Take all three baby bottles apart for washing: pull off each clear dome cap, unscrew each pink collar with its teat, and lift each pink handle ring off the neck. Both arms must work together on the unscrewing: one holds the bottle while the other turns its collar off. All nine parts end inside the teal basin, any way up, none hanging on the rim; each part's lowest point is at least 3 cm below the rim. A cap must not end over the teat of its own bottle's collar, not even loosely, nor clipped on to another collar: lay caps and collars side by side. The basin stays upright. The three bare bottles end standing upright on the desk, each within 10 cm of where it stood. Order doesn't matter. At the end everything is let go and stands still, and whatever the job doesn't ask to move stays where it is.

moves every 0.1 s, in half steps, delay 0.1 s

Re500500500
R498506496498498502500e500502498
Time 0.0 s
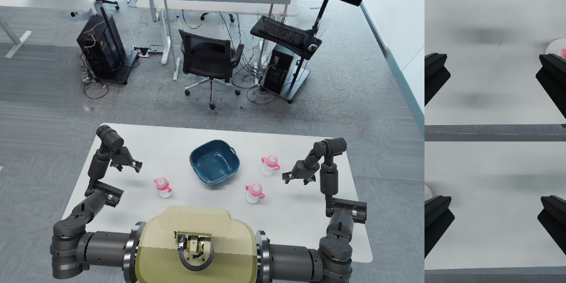C558 R607779359504600501600496492078e627742314 L396780376501600497600499492079e375745336

R496510494496494504500e498504496
R494512494495488508500e498506496
R490516495493486511500e496506496
R485520493491484513500e496508496
R483522491491480515500e496510494
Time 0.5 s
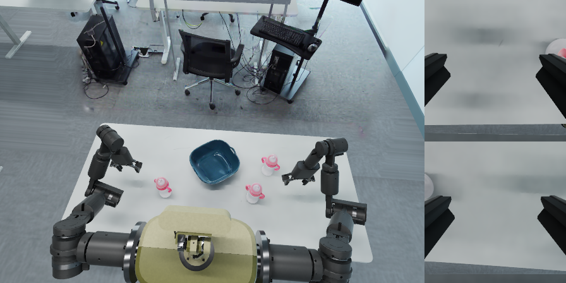C558 R605782358498600498600502503078e627743313 L396780375501600497600499492079e375745336

R481522489493478519500e495512492
R479524489493476521500e495514490
R477526488492474523500e495514490
R475528488494472525500e495514490
R473528486496472528500e495518486
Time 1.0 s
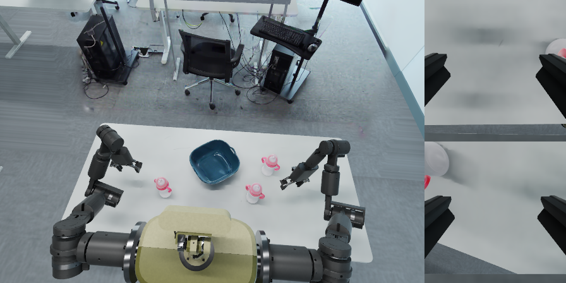C558 R600788356482598489594520526078e626746311 L396780375501600497600499492079e375745336

R473528486498470530500e493518486
R471526486500470532500e493518486
R469526488502472534500e493518484
R469524488505474536500e493518484
R469524488507474538500e493518482
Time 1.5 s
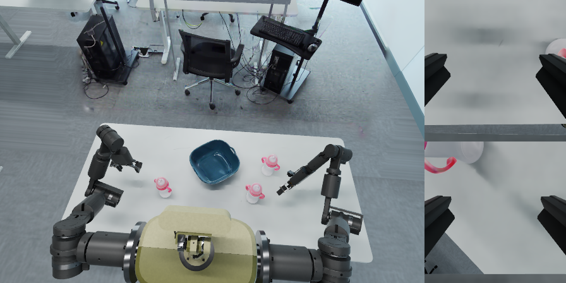C558 R593794353459589481573544552078e624750308 L396780375501600497600499492079e375745336

R469522488511474539500e493518482
R469520490515478539500e493520480
R471520492517482539500e495520480
R473518494519484539500e495518480
R474516496521486537500e493516482
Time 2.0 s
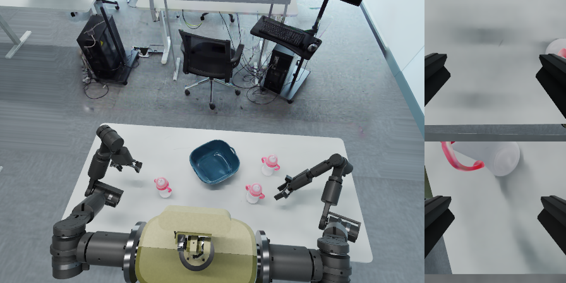C558 R585799351437575480543555571078e623754304 L396780375501600497600499492079e375745336

R476514496523488536500e493516480
R480514497525492534500e495516480
R484514499526496532500e494516478
R486514501528498530500e495516480
R488512501528500528500e495514482
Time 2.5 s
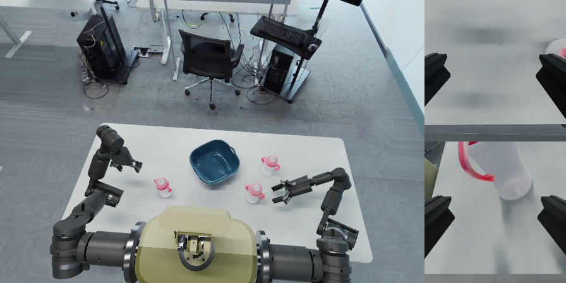C558 R579803351416553489515543589078e621759299 L396780375501600497600499492079e375745336

R490512503526502526500e495512484
R492512503526504524500e495510484
R496512502526506520500e495512484
R498512502523506516500e495510484
R500510504521508515500e497508486
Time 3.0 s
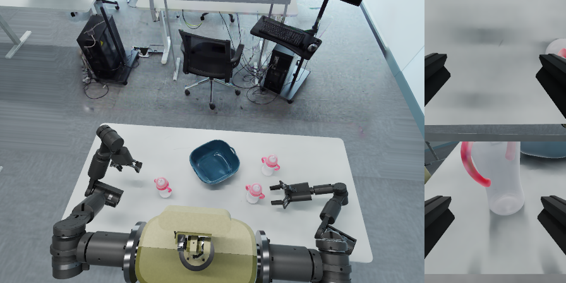C558 R577806352406535502509521597078e620762294 L396780375501600497600499492079e375745336

R500510504521508513500e497508486
R502510502519508511500e497508486
R502510502515508509500e497506488
R502508500513508507500e497506490
R502506500510506505500e497504492
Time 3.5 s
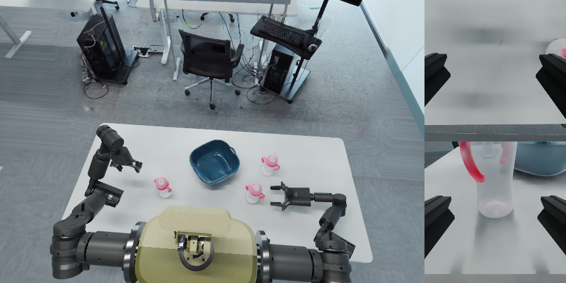C558 R578808353404525513514503599078e619764291 L396780375501600497600499492079e375745336

R502506500506504504500e500502496
R502504500e502500500
Re500500500
hold
hold
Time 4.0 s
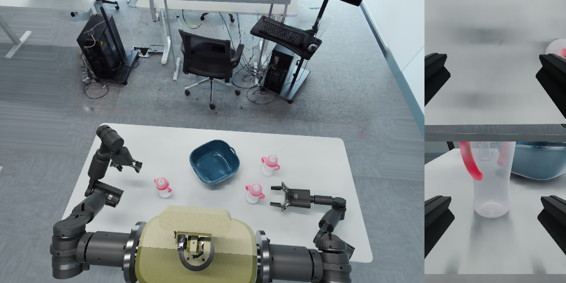C558 R578808353404522517517499599078e619765290 L396780375501600497600499492079e375745336

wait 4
R488502499
R478504500
R474506500
R476506500
R474506500
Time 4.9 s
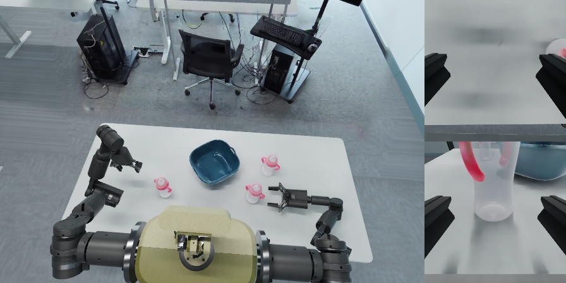C558 R574810353404522517517499599078e615766289 L396780375501600497600499492079e375745336

R474506500
R474506502
R474506502
R474506502
R474506502
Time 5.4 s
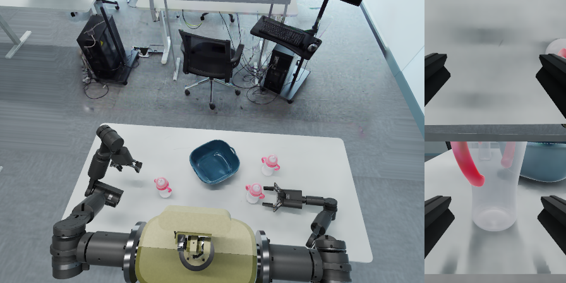C558 R568811354404521517517499598078e611768287 L396780375501600497600499492079e375745336

R474506504
R476504504
R476504504
R476506504
R484504503
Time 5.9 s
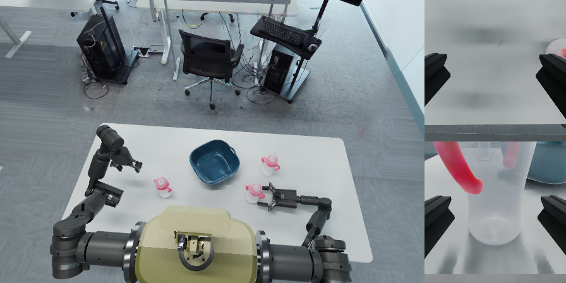C558 R561812354404521517517499598078e606770287 L396780375501600497600499492079e375745336

R486502503
R486504503
R484504501
R486502501
R486502503
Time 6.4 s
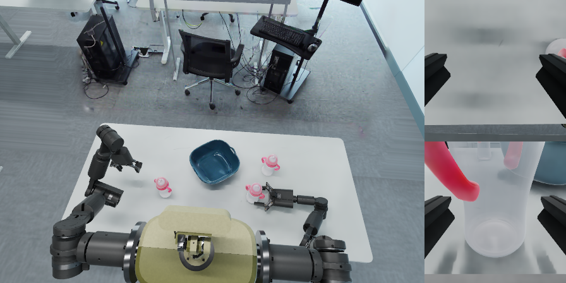C558 R557813355404521517517499598078e604770286 L396780375501600497600499492079e375745336

R492502503
R498502500500500500460
R500500500500500500460
R500500500500500500460
R500500500500500500460
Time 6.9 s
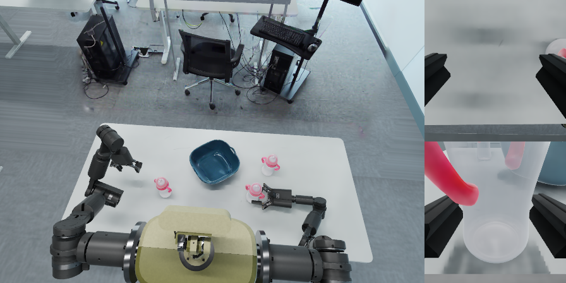C558 R556813355404521517517499598063e603771286 L396780375501600497600499492079e375745336

R500500500500500500460
R500500500500500500460
R500488500
R500476500
R500472498
